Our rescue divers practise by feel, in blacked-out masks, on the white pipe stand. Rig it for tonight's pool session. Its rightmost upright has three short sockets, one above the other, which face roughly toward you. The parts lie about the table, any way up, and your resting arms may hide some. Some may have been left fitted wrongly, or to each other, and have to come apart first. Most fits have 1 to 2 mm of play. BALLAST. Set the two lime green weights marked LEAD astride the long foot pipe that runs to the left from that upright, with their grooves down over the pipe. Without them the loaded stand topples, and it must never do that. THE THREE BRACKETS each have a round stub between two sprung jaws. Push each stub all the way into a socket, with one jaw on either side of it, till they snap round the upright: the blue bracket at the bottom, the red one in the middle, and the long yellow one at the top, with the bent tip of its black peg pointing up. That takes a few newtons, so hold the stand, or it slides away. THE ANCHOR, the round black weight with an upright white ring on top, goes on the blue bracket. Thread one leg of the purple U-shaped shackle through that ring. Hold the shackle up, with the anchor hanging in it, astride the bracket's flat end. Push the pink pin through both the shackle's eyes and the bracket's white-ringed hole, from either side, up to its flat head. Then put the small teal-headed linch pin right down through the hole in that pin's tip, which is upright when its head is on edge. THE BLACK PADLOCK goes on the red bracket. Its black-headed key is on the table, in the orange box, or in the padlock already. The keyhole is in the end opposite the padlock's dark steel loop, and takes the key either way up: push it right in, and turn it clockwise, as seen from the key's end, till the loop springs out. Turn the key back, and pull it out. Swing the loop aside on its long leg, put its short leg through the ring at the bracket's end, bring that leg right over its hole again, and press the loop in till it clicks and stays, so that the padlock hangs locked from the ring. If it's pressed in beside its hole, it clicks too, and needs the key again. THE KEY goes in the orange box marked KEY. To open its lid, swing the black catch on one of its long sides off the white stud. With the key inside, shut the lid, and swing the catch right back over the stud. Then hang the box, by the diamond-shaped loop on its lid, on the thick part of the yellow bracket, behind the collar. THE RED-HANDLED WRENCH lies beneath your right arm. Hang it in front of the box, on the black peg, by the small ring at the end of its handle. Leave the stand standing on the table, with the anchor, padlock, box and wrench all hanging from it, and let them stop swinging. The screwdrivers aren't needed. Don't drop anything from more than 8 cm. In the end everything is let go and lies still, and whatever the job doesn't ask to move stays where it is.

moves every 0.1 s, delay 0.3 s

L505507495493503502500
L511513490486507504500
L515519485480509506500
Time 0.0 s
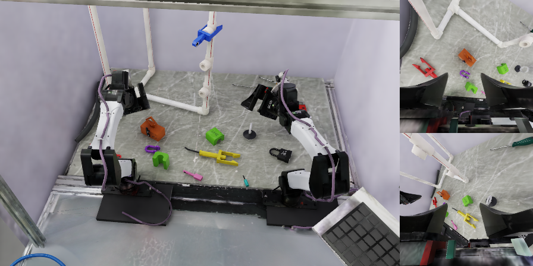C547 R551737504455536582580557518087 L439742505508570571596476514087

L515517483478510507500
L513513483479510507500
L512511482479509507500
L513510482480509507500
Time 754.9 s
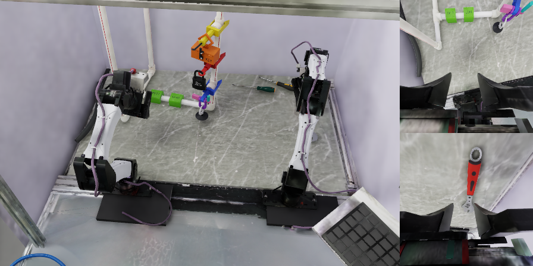C547 R617772539499599511600501505056 L445736497524570568595499468069

R507511489491503499500
R506511489491503500500
R507510490492503500500
R505509489492503500500
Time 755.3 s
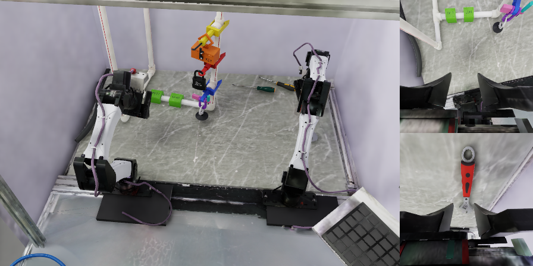C547 R619774539501600508600499502056 L445736497524570568595499468069

R502507487492502500500
R500505488493501501500
R499504489494501501500
R499505489494501501500
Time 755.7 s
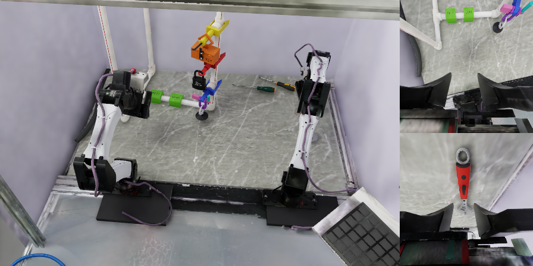C547 R621776540502600506600498500056 L445736497524570568595499468069

R499505489494501501500
R499505490495501501500
R499504493496500501500
R500502496
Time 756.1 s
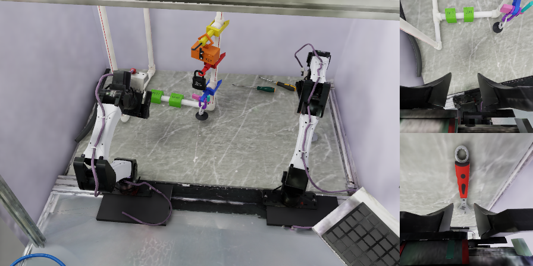C547 R621776539502600504600498499056 L445736497524570568595499468069

R500501497
hold
hold
hold
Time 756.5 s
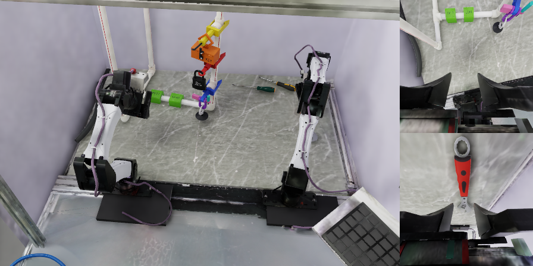C547 R621777537501600500600499499056 L445736497524570568595499468069

hold
R500505497501500500500
R501510494501501500500
R501515494
R503509502505501498500
R504501510509500497500
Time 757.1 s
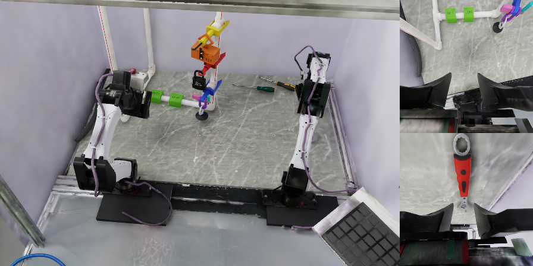C547 R620781534500600496600500499056 L445736497524570568595499468069

R503497512510500497500
R502496511509500497500
R502492510508500497500
R502491509507500498500
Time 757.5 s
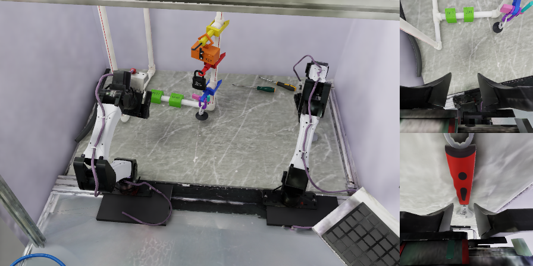C547 R621789532499600494600500498056 L445736497524570568595499468069

R502491509507500498500
R501493507506500498500
R501496507506500498500
R501498507506500498500
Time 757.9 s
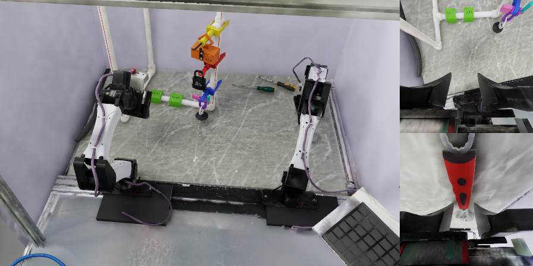C547 R621791532500600495600500498056 L445736497524570568595499468069

R501498507505500498500
R501498507505500498500
R501498507505500499500
R501498507505500499500
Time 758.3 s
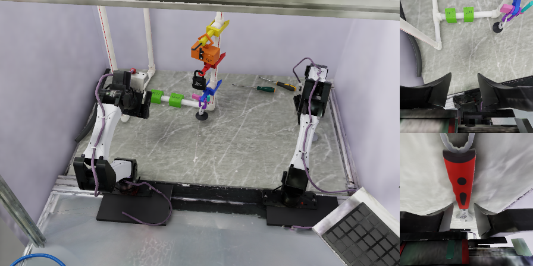C547 R621791532500600496600500498056 L445736497524570568595499468069

R501498507505500499500
R501498507504500499500
R501498507504500499500
R501498507504500499500
R501498507503500499500
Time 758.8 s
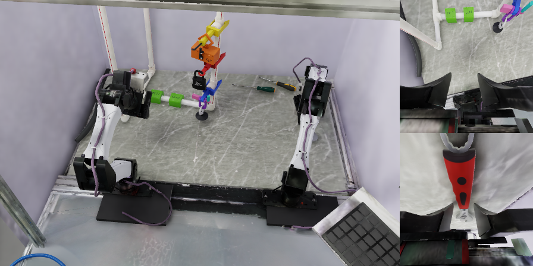C547 R621791533501600497600499498056 L445736497524570568595499468069

R501498505
R500498503
R500498502
R500498501
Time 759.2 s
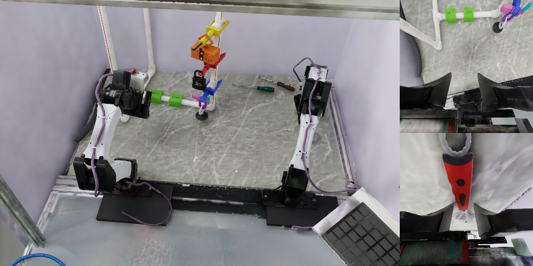C547 R621791534502600499600498497056 L445736497524570568595499468069

R500498500
R500498500
R500498500
R500498500
R500498500
R500498500
R499498498
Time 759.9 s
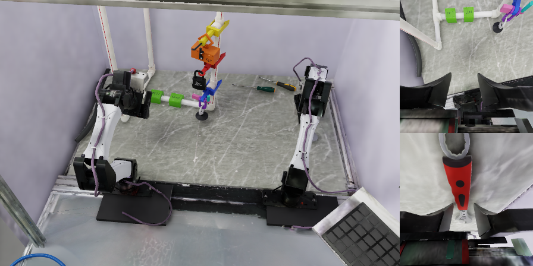C547 R622791534502600500600498497056 L445736497524570568595499468069

R499500497
R498501495
R499501496
R499501497
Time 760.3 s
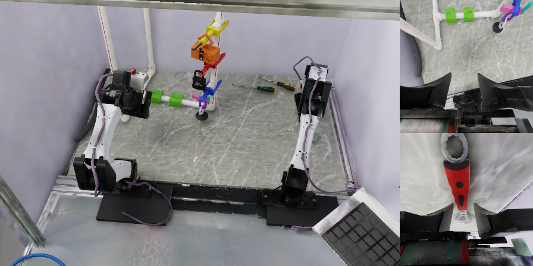C547 R622790535503600501600497497056 L445736497524570568595499468069

R499501497
R499501498
R499501498
hold
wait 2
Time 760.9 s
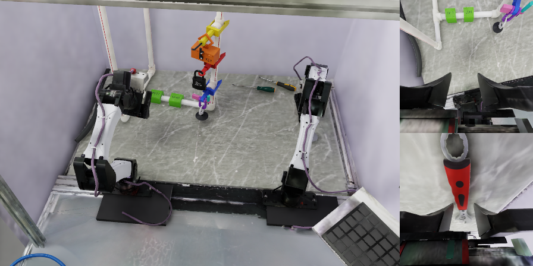C547 R622790535502600501600498497056 L445736497524570568595499468069

R500501499500500500460
R500501500500500500460
R500501500500500500460
R500501500500500500474
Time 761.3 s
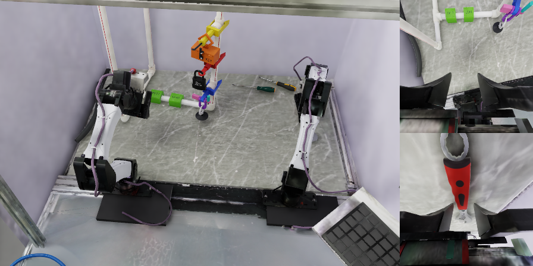C547 R622790535502600501600498497045 L445736497524570568595499468069

R500501500500500500473
R500501500500500500473
hold
hold
